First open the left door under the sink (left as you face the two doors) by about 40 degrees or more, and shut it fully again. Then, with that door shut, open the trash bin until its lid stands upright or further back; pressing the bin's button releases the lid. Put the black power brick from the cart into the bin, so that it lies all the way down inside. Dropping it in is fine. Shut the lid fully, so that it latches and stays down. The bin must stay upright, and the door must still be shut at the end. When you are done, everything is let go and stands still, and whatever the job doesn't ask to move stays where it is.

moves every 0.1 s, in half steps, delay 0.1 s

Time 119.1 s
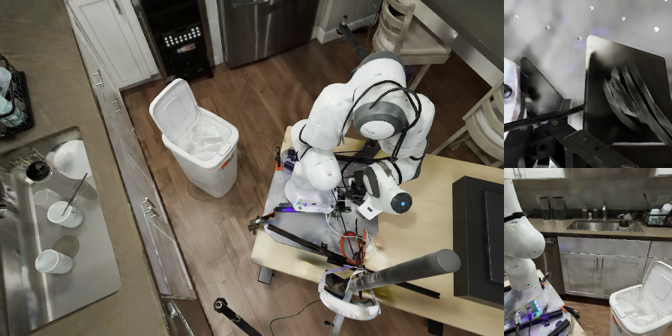C565 R619800362496589545600500507089e578637359

R512506501
R508506501
R504506500
hold
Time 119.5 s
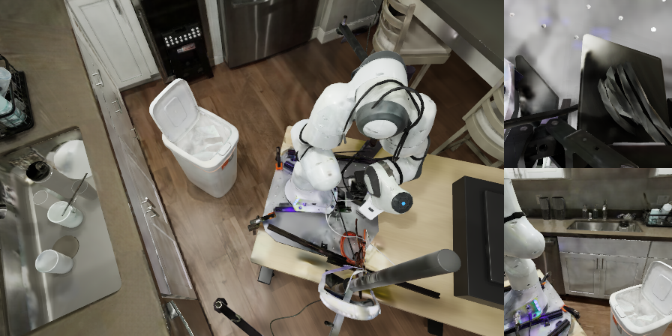C565 R620801363497589545600499509089e579637359

hold
hold
R500496502
R500496502
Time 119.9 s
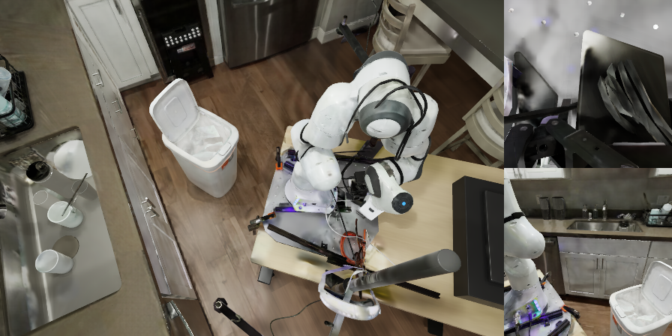C565 R620801362496589544600499510089e581638360

R500496504
R502496504
R502496504
R502496502
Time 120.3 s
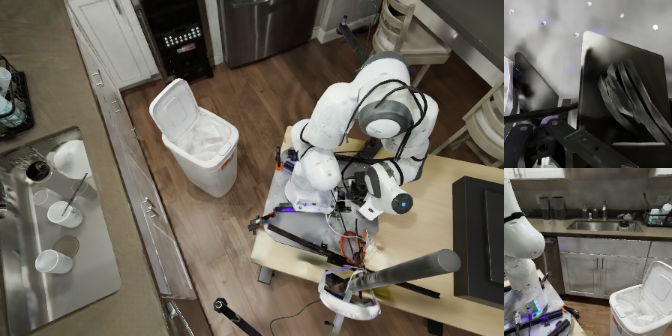C565 R620801362496589545600499509089e581638360

R500496502
hold
R500496502500500498460
R500496502500500498460
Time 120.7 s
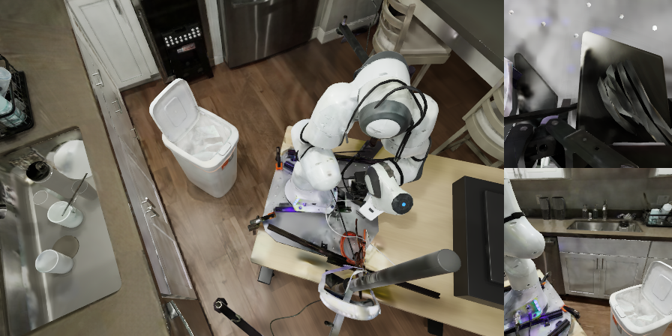C565 R620801362496589545600499509087e581638360

R500496502500500498460
R498498500500500500460
R498498500500500500460
R498498500500500500460
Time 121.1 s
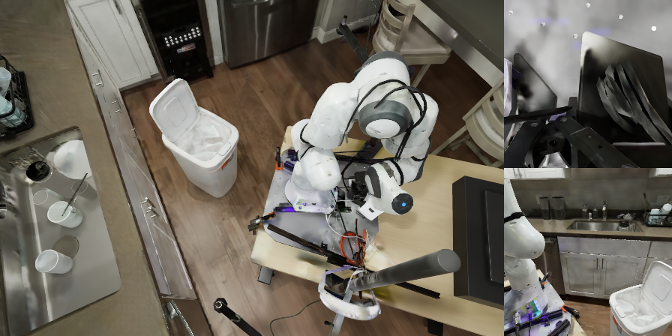C565 R620801362497589545600499509078e580637360

hold
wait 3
R510470501498498498490
R520442500
R534400500493486491490
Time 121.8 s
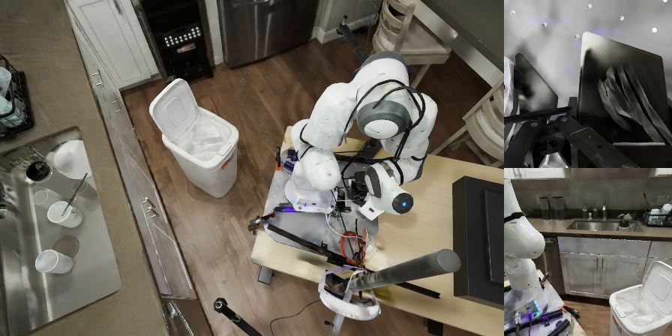C565 R620800362496589545599499511078e577637359

R546368503490478485490
R547346511488470479490
R542336517489466475490e264518449
R528336519486462476490e277536456
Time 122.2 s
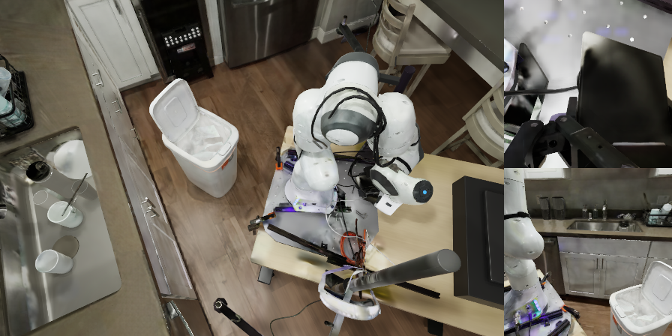C565 R627784361494592538596495527078e556635353

R518340522486460478490
R507342525486458480490
R503342526484456482490
R499340526479456486490e382566453
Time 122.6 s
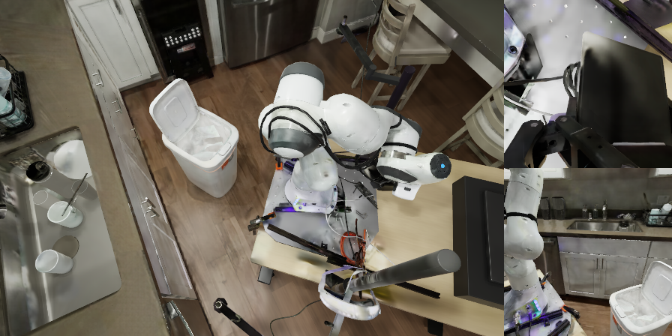C565 R630761364497595531586486550078e528640348

R495342526479456488490e409562444
R492342533479454488490
R490342541479452490490
R487346547479452492490
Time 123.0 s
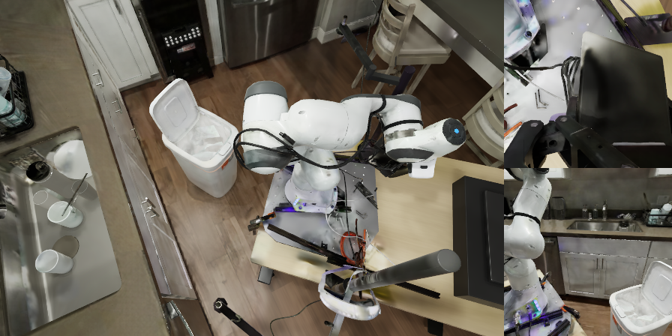C565 R628740368499598522569485570078e512649343

R485348551479450492490
R482354558479446494490
R479358562476444495490
R475360570478442498490
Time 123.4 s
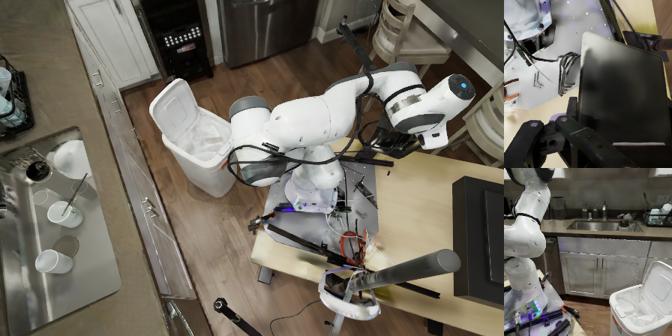C565 R624719375501599512550489586078e507655337

R474362576478442500490
R469364585482442500490
R464366595486440503490
R459372604491440505490
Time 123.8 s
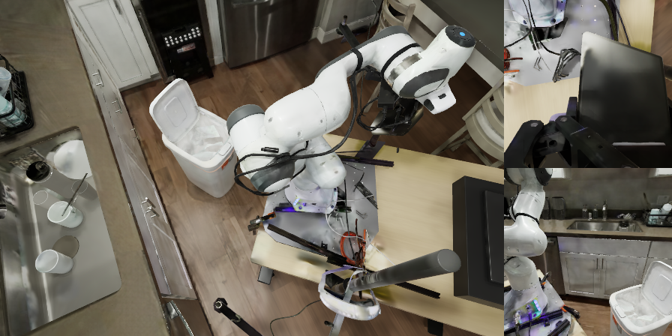C565 R617700385503600503525497597078e509655333

R454376614495438508490
R445382621497438508490
R439384624497438510490
R429388623497438510490
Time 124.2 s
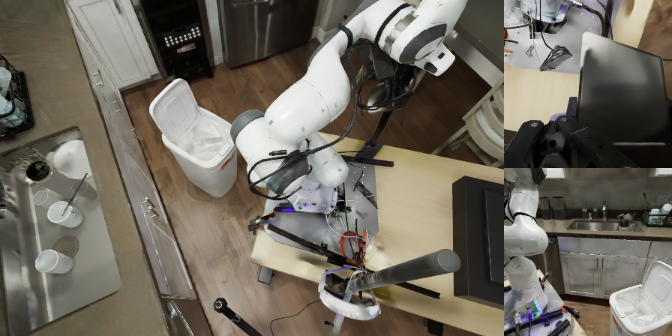C565 R608684397504600501496499600078e515653330

R423392623497436510490
R415396620497436510490
R409398617497436510490
R402400610497436510490
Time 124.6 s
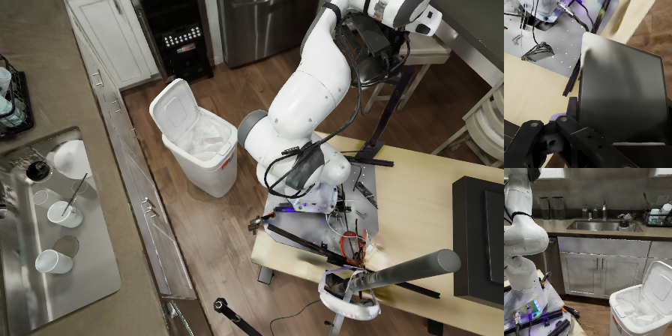C565 R595670411504600501468500595078e521649330

R396400608497436508490
R406412593497444508490
R413422581497450508490
R422430572495454510490
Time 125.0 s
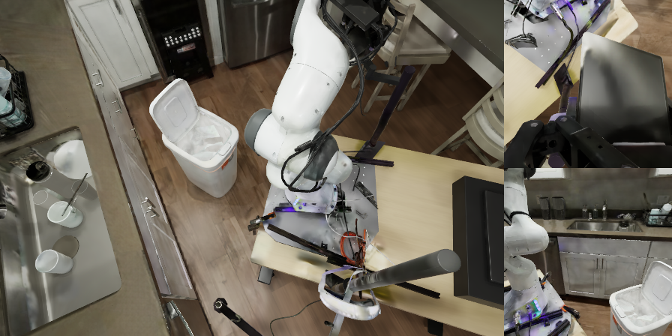C565 R579658421504600501443501582078e526646331

R445446561495464510490
R444448558497464510490
R442450556497464510490
R438450554497464510490
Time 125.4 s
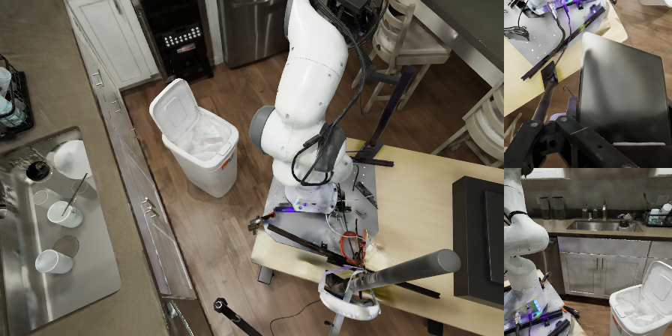C565 R569651425504600501431502572078e530644333

R442452550497468508490
R457460546497474508490
R465466545497478508490
R472470541497480510490
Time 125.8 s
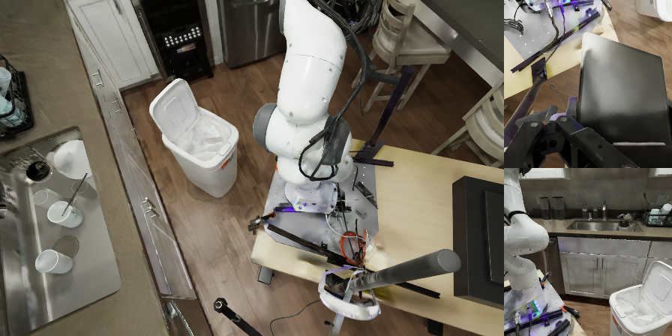C565 R561646428504600501423502563078e532642335

R473474541497480510490
R476476540497482510490
R476478538497482508490
R478478538497484508490
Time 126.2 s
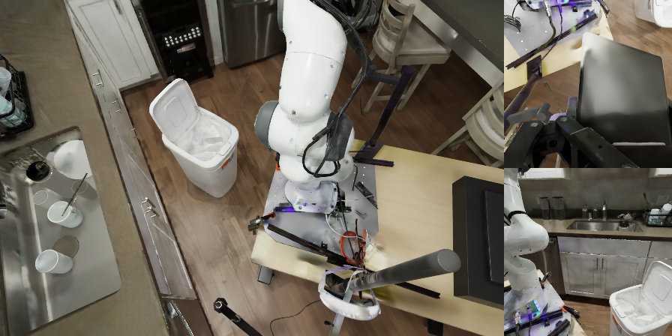C565 R558644429504600501419502559078e533641337

R478478536497484508490
R478478536497484510490
R482482536497486510490
R488484535497488510490
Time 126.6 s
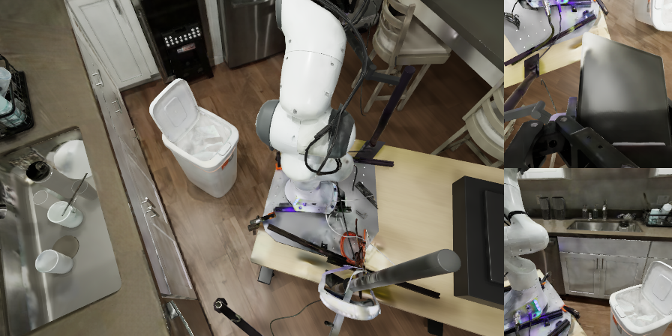C565 R555642430504600501417502556078e534641338

R492488533497490508490
R494490534497490508490
R495490532497492508490
R495490532497492508490
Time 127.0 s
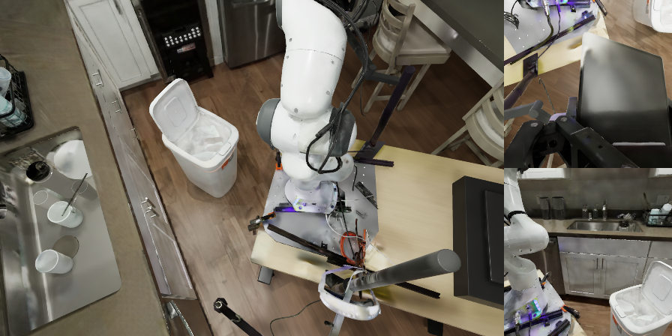C565 R554642430503600501417502555078e534640339

R497492530497492508490
R499494524497494506490
R500496516
R501498506
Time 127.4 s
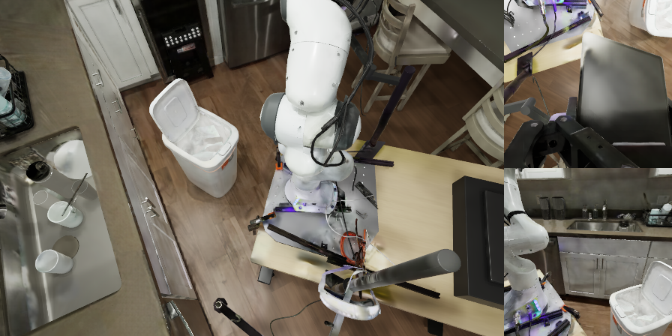C565 R554641434501600500415500552078e536639342

hold
R499500494
R499500494
R499502494
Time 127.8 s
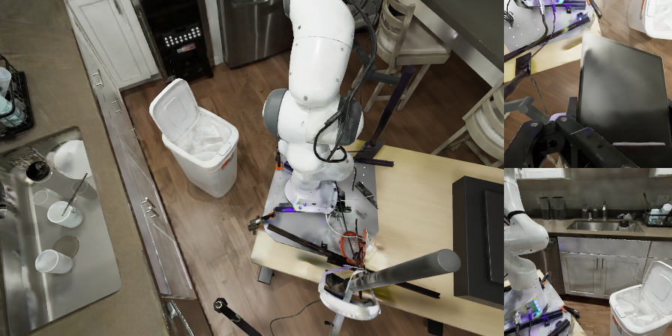C565 R554640435500600500414500551078e538638343

R500504496
R500504496
R500504496
R502506498
R502506498
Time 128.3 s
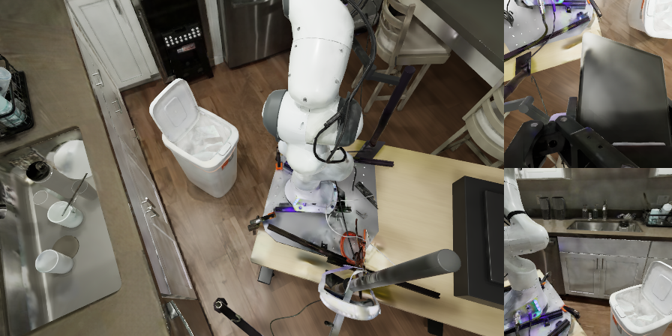C565 R554640434500600500414500551078e537638343

R502506498
R502504500
hold
hold
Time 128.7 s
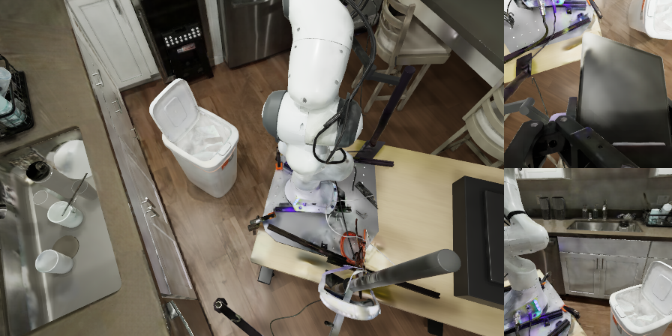C565 R554640434500600500414500552078e537638343

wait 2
R501502508e502500502
R503508526502496500490e509496507
R504518553504490502490e518492518
R505530587504484504490e531486529
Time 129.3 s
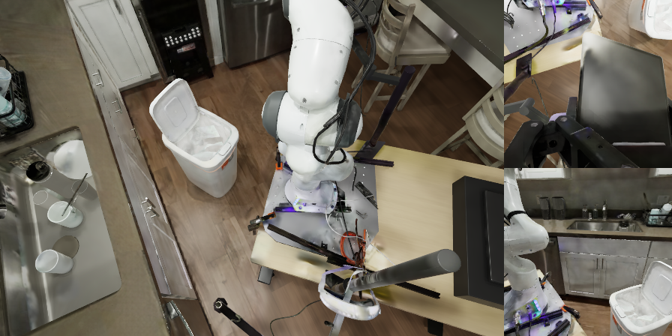C565 R554641434500600500414500551078e538638343

R501546619505478507490e545480547
R494566650505472509490e556478564
R479586675505466509490e560478581
R462606691503460508490e560480597
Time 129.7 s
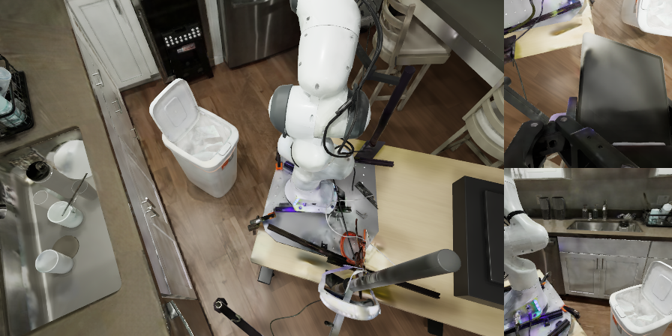C565 R554648450497600503410496542078e542636348

R439630701503456506490e556484613
R414652706503454506490e549492626
R388678703506450505490e536500637
R415632642504464500490e522504601
